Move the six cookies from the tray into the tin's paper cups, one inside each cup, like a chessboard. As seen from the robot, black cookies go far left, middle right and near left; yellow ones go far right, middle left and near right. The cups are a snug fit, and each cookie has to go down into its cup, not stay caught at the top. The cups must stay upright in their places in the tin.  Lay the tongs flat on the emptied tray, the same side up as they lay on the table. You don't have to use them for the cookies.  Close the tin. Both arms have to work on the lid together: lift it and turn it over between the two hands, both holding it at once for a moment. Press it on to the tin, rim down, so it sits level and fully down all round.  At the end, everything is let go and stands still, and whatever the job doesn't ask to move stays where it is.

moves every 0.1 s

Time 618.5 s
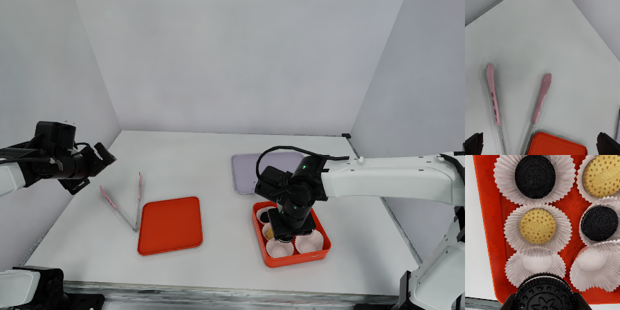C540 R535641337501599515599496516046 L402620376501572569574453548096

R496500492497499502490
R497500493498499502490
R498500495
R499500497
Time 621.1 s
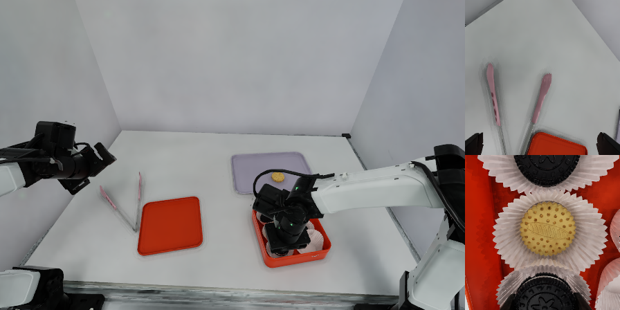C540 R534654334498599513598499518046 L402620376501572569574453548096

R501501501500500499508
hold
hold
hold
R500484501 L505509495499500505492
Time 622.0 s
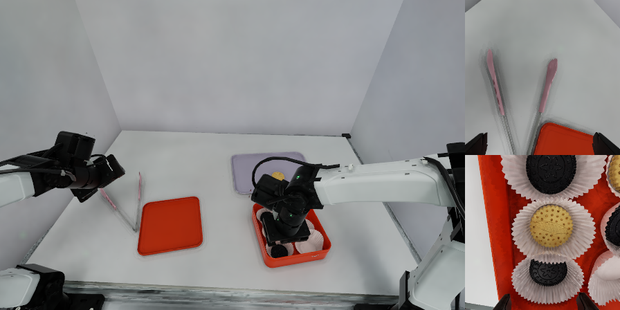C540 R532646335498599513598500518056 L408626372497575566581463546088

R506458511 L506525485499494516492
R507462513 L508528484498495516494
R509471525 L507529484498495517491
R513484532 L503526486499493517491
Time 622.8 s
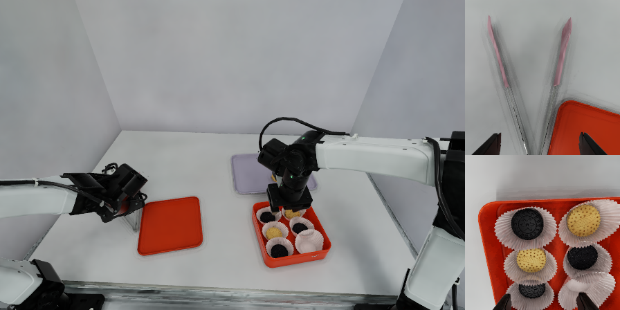C540 R536637354500599514599498513056 L420644362475575561589492545066

R506495543500496501500 L496518485500493515500
R506494543500496501500 L490507491502493511500
R506494543500496501500 L487497497504494506500
R505496544499496500505 L488495498503495506500
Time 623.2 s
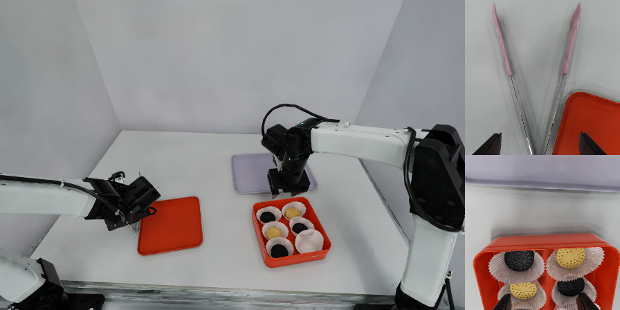C540 R538637369500599515599498513056 L420648360468574560587499548066

R506499544499496500505 L490497497502497506500
R506500542499496500500 L490497497501498505500
R507505540499496500500 L492498497501499505500
R507508539499496501500 L495499498500499503500
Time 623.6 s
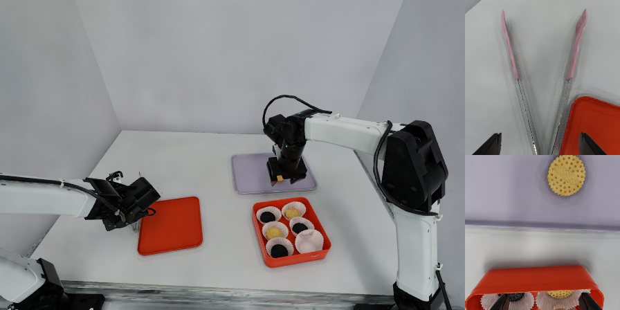C540 R540639383500599515599498513060 L419647359464572560586501550066

R506511538499496501500 L497500498
R506513539499497501500 L498500499
R505513540500497501500
R505512537500497501500
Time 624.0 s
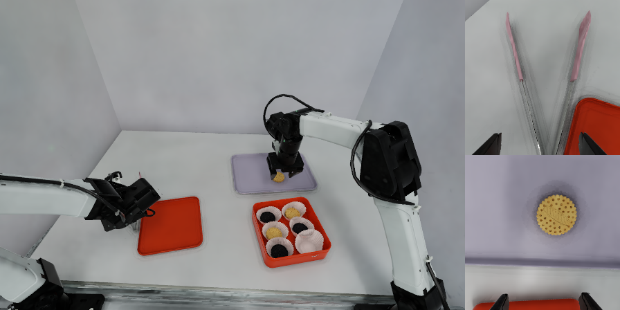C540 R542645396500599515599498513060 L418647359463571560586502551066

R504507526500497501500
R504504521500497501500
R503502518500497501500
R501501519500497502500
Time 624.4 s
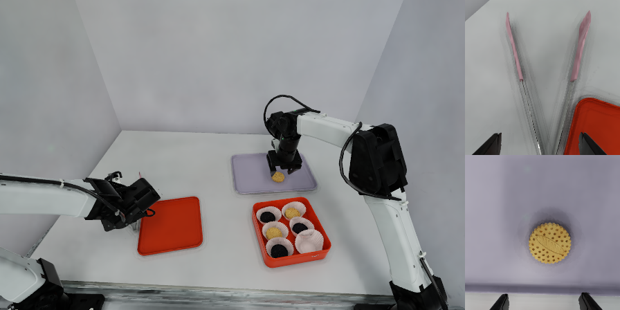C540 R543649403500599516599497514060 L418647359463571560586502551066

R502502517
R503502513
R503500510
R502498509
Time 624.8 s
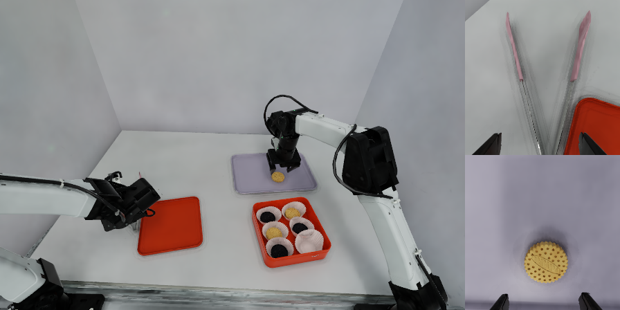C540 R544651407500599516599498514060 L418647359463571560586502551066

R502498508
R502499509
R503500507
R502498505
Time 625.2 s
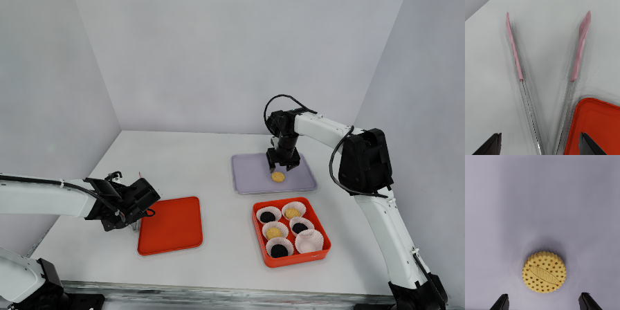C540 R544652410500599516599498515060 L418647359463571560586502551066

R502497502
R501495501
R500494501
R500494501
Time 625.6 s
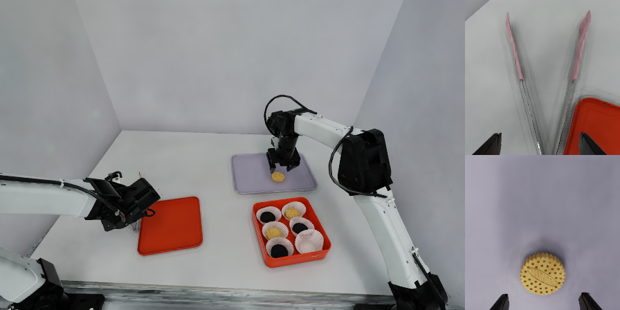C540 R544652410500599515599498515060 L418647359463571560586502551066

R500494501
R500495502
R501498501
hold
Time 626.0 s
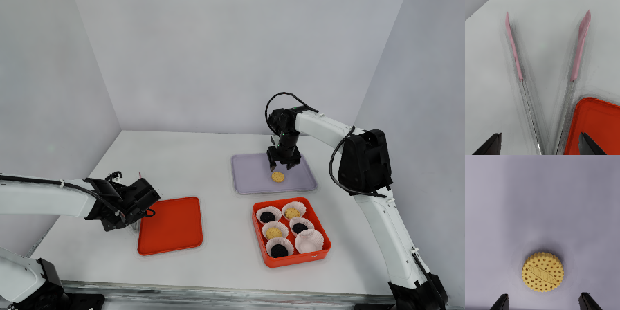C540 R544651411498599516599499516060 L418647359463571560586502551066

hold
hold
hold
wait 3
R500508500 L504510500500506500482
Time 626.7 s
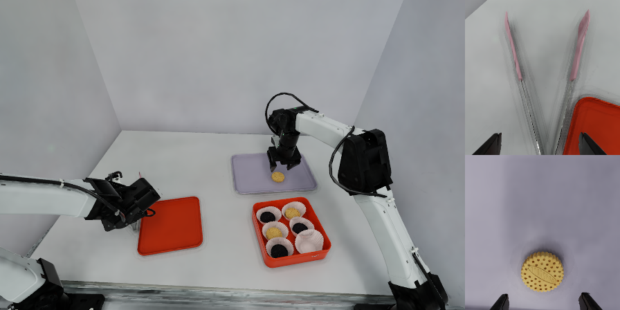C540 R544651410498599515599499516060 L418647359464571560586502550063

R499517499 L507521501500511500482
R499523499 L507526500500512501488
R499525500 L507525502500510500500
R497519504 L508519505501506499500
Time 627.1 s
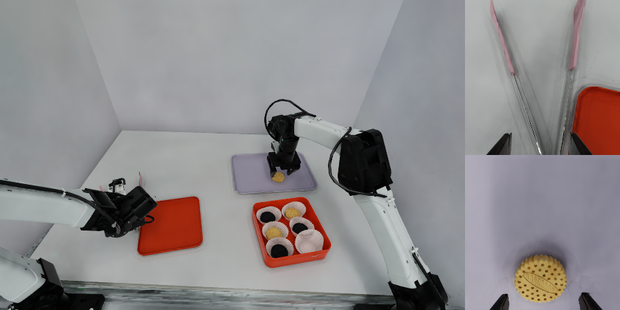C540 R545657409500599512599498516060 L419653359469572563591502542048

R497515506503501501500 L507518505501504499500
R497513505503501501500 L504515503
R498513504 L502513501
R498511502 L500511500
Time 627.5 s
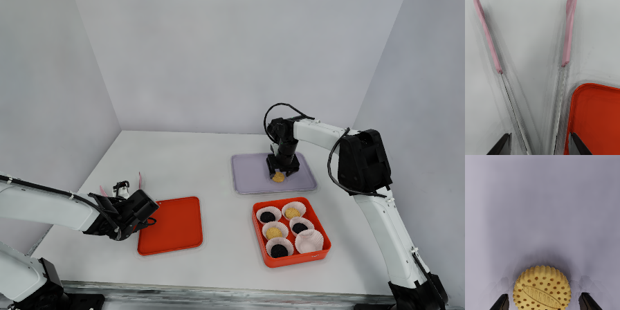C540 R544659410499599514599499516060 L420656360472571564592501540048

R498507502 L498512498
R499505502 L496512497
R499505501 L495512497
R499505500 L496510498
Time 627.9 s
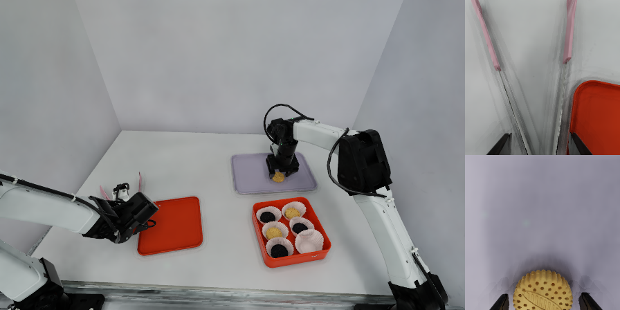C540 R544660410499599514599499516060 L420658359472571565592500539048

R499504500 L497509498
R499502501 L497508498
L497507498
L496507498
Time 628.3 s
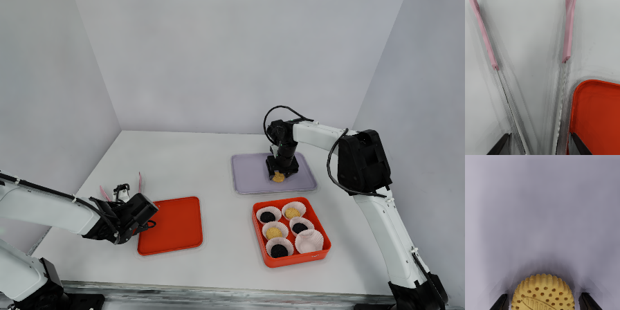C540 R544661410498599515599499516060 L420658359473571565592500539048

L496507498498499502500
R500499500500500500470 L496506498498499502460
R500499500500500500470 L497503498499499501460
R500499500500500500480 L497503498499499501466
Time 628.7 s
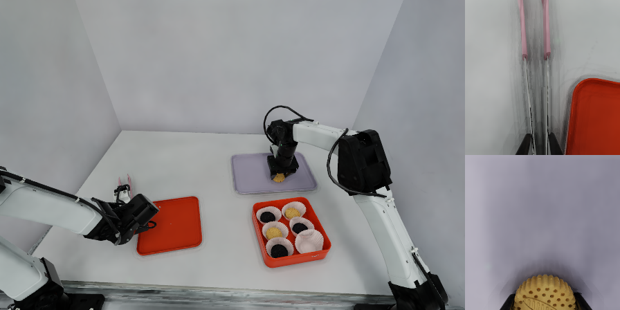C540 R544661410498599515599499516046 L420659359472571565592500539013

R500499499500500500485 L497503497498500501488
R500499500500500500485 L497502497498500501488
R500499500500500500485 L497502497498500501488
L498502497
R501477497 L499480498
R501455494 L500458498
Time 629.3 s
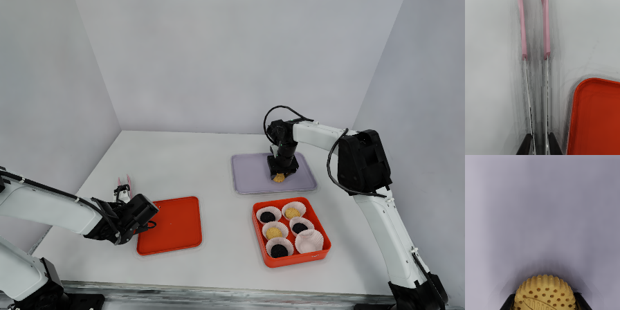C540 R544661410499599514599499516046 L419659359471572564592502539013

R502440482 L514447505499506500490
R504430472 L530443516502513499490
R506436459500499500490 L538457519502518500490
R506446452 L539470518501520502490
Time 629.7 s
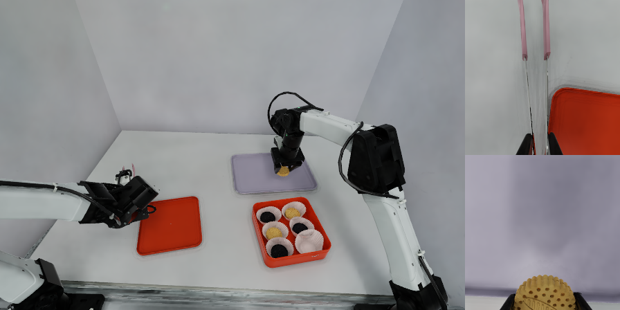C540 R546646404498599515599499515046 L424646362477573564595502532013

R506460451 L542474518502521501490
R507476450 L548473521503522499490
R507482451 L552472523504523498490
R505484455 L553470524506522497490
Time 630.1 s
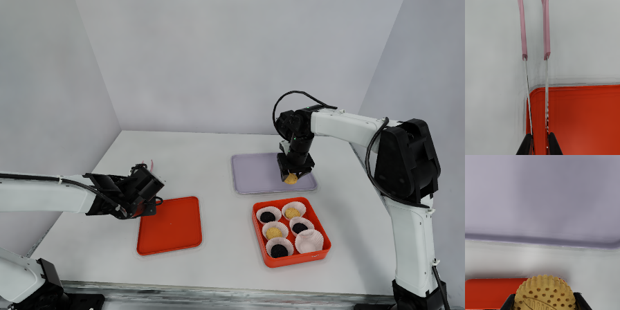C540 R548641389500599510599498517046 L432644364485575564598506516013

R503486459504500502490 L556470526507523495490
R503488462505500502490 L557470527507523494490
R504493461504500502490 L558469528507523494490
R504495461504500502490 L560471528508522493490
